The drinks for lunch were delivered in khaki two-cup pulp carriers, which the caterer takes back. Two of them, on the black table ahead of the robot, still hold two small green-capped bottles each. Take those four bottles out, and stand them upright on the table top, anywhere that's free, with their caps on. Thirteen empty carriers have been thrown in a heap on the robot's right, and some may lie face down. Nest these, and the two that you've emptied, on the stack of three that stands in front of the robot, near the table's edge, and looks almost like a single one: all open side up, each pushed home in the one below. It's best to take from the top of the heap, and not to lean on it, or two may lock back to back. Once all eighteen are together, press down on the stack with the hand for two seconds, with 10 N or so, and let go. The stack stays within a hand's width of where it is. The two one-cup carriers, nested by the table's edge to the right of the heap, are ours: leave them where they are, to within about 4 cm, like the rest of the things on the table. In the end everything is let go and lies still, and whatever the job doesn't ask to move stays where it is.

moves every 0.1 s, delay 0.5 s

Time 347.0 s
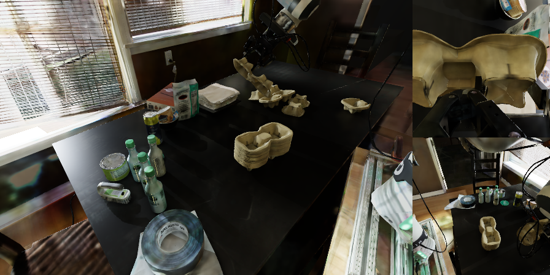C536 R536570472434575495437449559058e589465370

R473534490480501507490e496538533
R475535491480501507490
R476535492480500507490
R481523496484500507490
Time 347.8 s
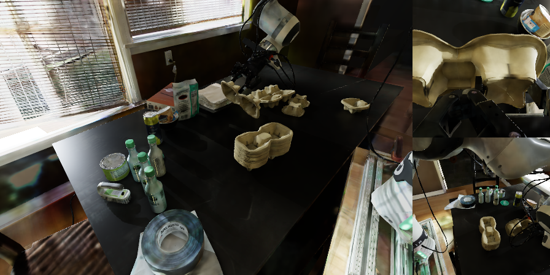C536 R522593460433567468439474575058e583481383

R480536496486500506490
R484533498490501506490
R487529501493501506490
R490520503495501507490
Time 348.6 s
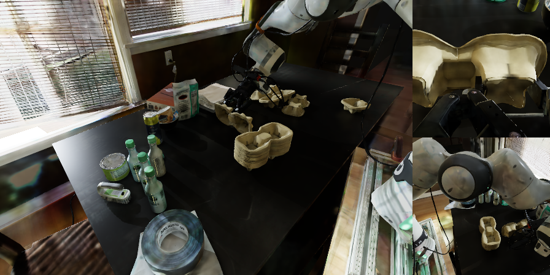C536 R515617455434558453438493578058e580503394

R492497502498501505522
R501487508498501505512
R511479514498502505500
R525469522497501505500
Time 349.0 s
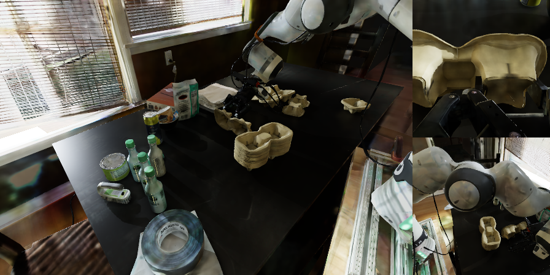C536 R515621455433557452438494578066e580509395

R538462527497501504500
R540462526497500504500
R537465521498499503500
R523476510498498502500
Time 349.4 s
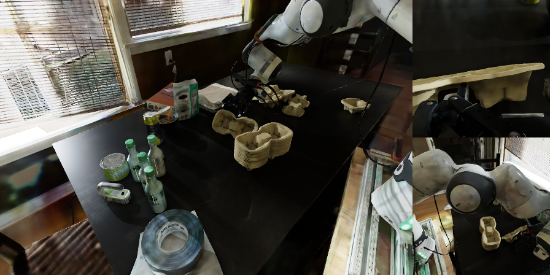C536 R515622457433556452438493578088e581511396

R511485501498498501500
R502491495498497500500
R499494492498497500500
R500494493498497500500
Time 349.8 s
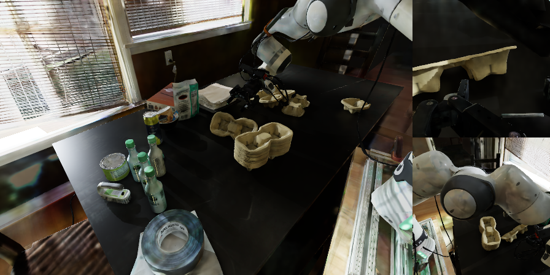C536 R526613466429554454441491580088e586510398

R501494493498497500500
R501495495
R502496497
R502498499
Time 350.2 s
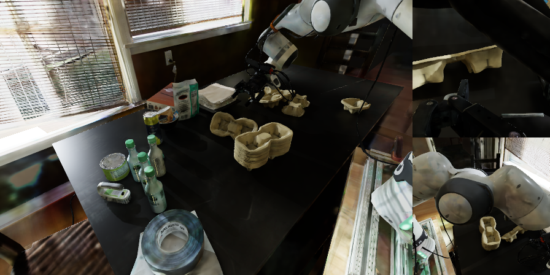C536 R529610468429553454441491580088e589510399

hold
hold
hold
hold
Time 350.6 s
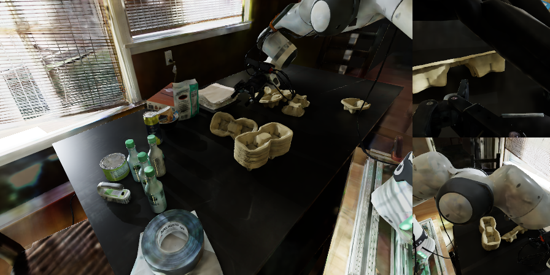C536 R528609467430552451439492579088e589510399

hold
hold
hold
hold
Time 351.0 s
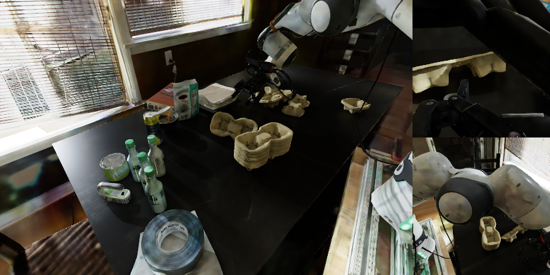C536 R529609467430552451439493579088e589510399

R498499496505500497489
R496498491509500493489
R493497484516500488492
R491495475520500485500
R492493469523499483500
R495492464523499483500
R500493462523498483500
R504495462522498483500
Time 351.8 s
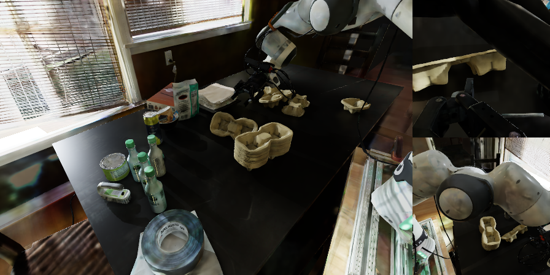C536 R528610467432557453439492579077e586507397

R506497462522498482500
R506498463521497481500
R506499464521497481500
R505499465520497480500
